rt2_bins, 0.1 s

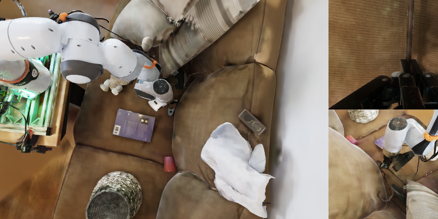R 607 3 172, 11 -1 -99, 99 4 11, 6. Camera 612 -225 1406, -2 15 -99, 100 10 0

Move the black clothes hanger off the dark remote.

0 125 117 131 128 128 128 255
